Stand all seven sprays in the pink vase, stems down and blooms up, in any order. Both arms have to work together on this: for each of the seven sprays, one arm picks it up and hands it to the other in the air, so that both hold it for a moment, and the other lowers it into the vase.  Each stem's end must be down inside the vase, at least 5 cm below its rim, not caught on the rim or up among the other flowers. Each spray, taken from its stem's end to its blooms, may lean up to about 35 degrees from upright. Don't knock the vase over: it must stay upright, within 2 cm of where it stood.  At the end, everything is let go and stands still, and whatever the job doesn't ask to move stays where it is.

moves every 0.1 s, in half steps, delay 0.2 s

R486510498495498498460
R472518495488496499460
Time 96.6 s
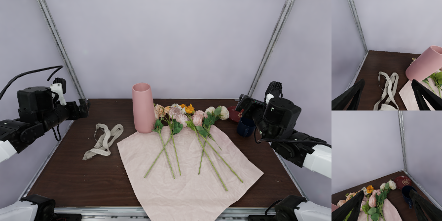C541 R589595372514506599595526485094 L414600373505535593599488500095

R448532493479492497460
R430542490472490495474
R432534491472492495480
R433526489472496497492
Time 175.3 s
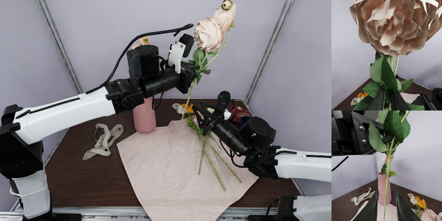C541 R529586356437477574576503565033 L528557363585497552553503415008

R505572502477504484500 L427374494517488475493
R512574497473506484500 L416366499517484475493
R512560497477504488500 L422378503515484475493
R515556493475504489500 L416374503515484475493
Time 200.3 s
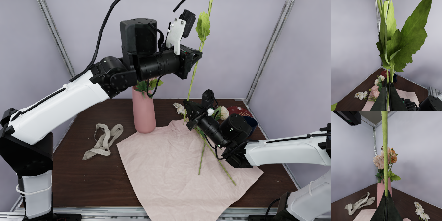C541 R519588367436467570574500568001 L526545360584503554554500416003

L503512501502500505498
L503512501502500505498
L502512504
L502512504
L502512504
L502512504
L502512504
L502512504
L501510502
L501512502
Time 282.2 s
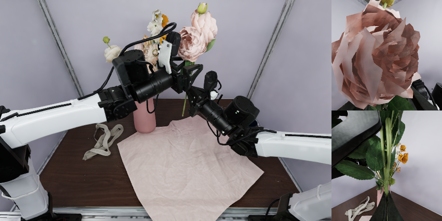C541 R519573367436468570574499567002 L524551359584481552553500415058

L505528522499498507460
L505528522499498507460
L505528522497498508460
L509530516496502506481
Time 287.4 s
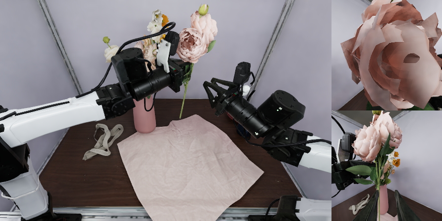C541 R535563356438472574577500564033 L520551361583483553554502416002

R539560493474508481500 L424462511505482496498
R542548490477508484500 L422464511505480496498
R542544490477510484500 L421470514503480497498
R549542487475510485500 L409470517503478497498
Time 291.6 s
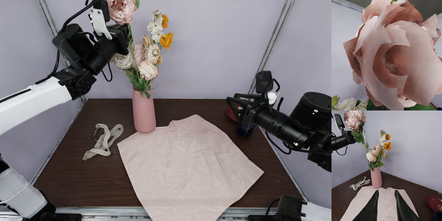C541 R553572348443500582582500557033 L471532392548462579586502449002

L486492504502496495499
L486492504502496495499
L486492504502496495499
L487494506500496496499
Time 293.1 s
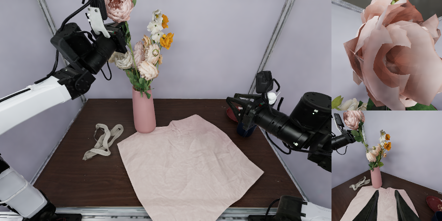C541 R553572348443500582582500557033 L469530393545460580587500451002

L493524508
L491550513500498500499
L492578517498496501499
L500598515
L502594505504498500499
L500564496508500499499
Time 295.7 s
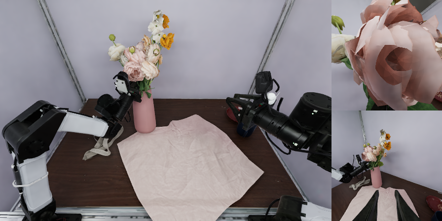C541 R553573348443500582582500557033 L473586403542455579589502454002

L508538494499504507499
L509542496499504507499
L509538496499504507499
L508532494499504507499
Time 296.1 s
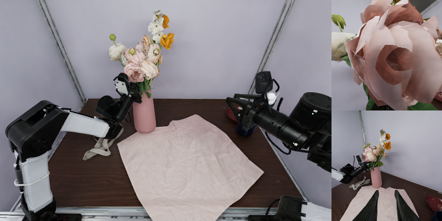C541 R553573348443500582582500557033 L473587404541455579589502454002

L507526492499504507499
L507520490499504507499
L507520490499504507499
L507520490499504507499
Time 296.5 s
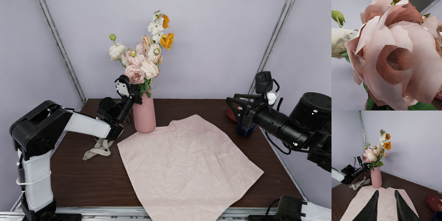C541 R553573348443500582582500557033 L473589404542455579589502455002

L507520490499504507499
L507520490499504507499
L507518490499504507499
L507512492
L508506494
L506502495
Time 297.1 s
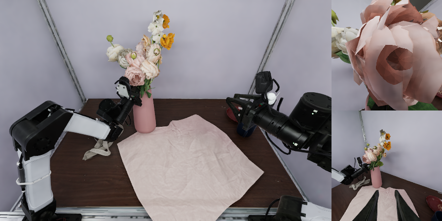C541 R553573348443500582582500557033 L473591404543456579589504454002

L505502496
L505502496
L505502496
L505502496
L505502498
L505500498
L505500498
L505500498
L505500498
L505500498
L504500498
L504500498
hold
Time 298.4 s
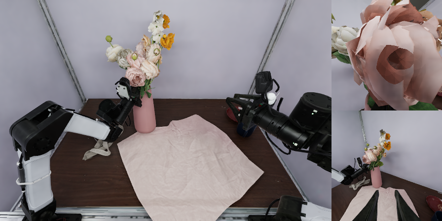C541 R552573348443500582582500557033 L473592403544456579589505454002

L504500498
L504500498500502500531
L504500498500500500531
L502500499499500498525
hold
L496500502
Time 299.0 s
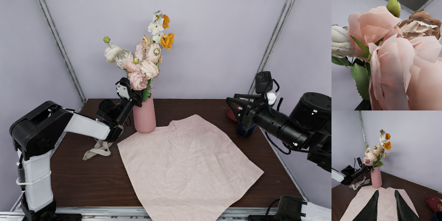C541 R552573348443500582582500557033 L474592403545456578588506453031

L495500502
L495500502
L495500502
L495500502
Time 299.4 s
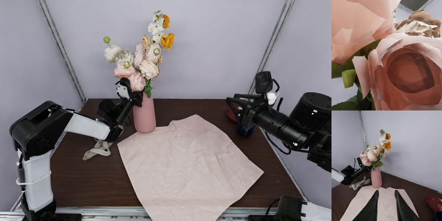C541 R552573348443500582582500557033 L474592403545456578588506453032

L495500502
L496500502
L492502497497498499500
L489506490496498500500
L482508475492498501500
L477506464490498502500
L474508457484498503500
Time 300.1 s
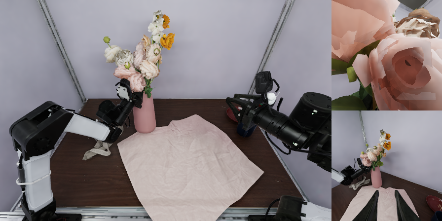C541 R552573348443500582582500557033 L474594402545458579588506453032

L474504457482498504500
L476510458476498504500
L480522461471498509500
L482536464466498511500
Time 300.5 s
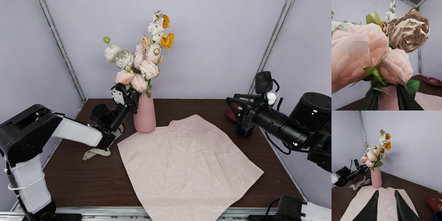C541 R552573348443500582582500557033 L470597397547464581588506452032

L482548466462498513500
L475540454456498515500
L468528444453498517500
L472516453460498514500
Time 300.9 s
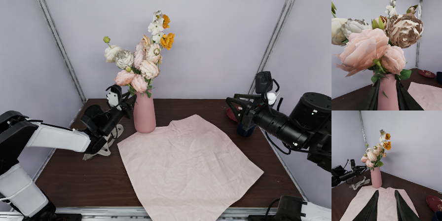C541 R552573348443500582582500557033 L466600388549478585587503451032

L474512457465496514500
L480534465464496517500
L484546470460496518500
L482532471467496515500
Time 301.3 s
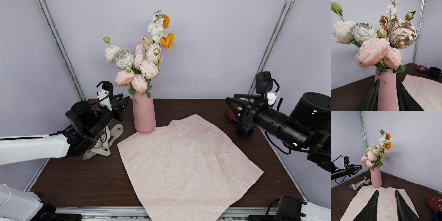C541 R552573348443500582582500557033 L461597380550491586587500450032

L482520475475496512500
L486512480480496509500
L488504483484496507500
L491494484486496504500
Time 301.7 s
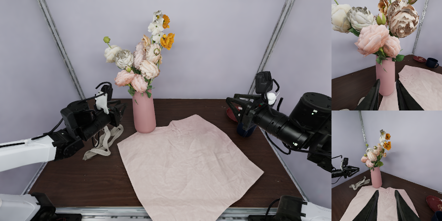C541 R552573348443500582582500557033 L459601374550507586587499450032

L489484485488496503500
L489478485490496502500
L491478491494496501500
L496480495
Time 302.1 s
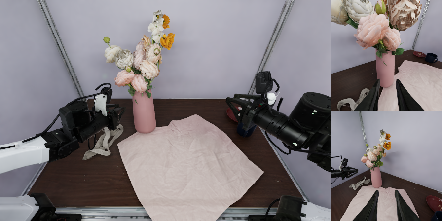C541 R552573348443500582582500557033 L457604371549515586587498450032

L497482499
L498482501
L499476503
L499474503
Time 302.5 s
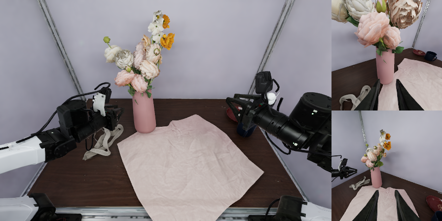C541 R552573348443500582582500557033 L456604370549518585587498450032

L499472503
L499472503504496498500
L499472503504496498500
L499472503505496498500
L499470503505496498500
L499470503505496498500
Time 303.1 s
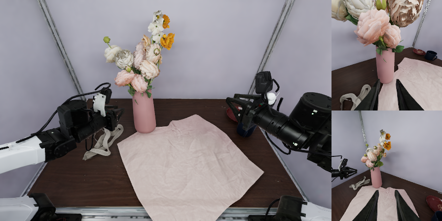C541 R552573348443500582582500557033 L456604370549520585587498450032

L499470503505496498500
L499470503505496498500
L499472503505496498500
L499474503505498498500
L499482503
L498490501
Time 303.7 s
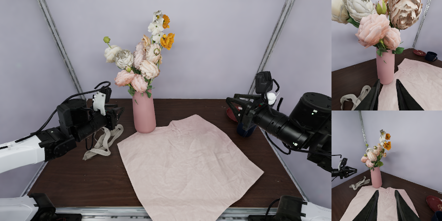C541 R552573348443500582582500557033 L457603370548518586587498451032

L498490501
L498490501
L498490501
L498490501
L498490501
L498492501
L498494501
hold
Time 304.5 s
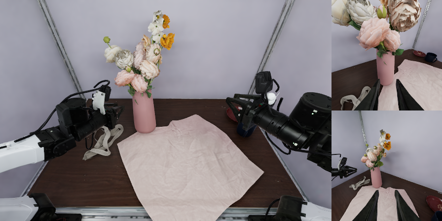C541 R552573348443500582582500557033 L457601370549517586587498451032

hold
hold
hold
hold
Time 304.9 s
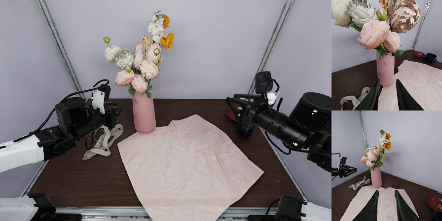C541 R552573348443500582582500557033 L457601370549517586587497451032

hold
hold
hold
hold
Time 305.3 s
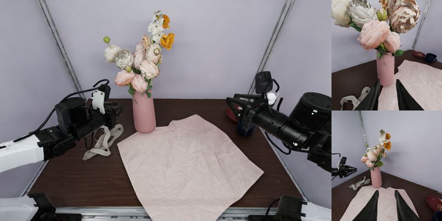C541 R552573348443500582582500557033 L457601370549517586587497451032

hold
hold
hold
hold
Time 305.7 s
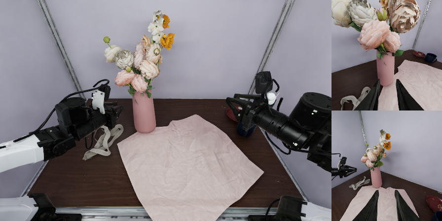C541 R552573348443500582582500557033 L457601370548517586587497451032

done
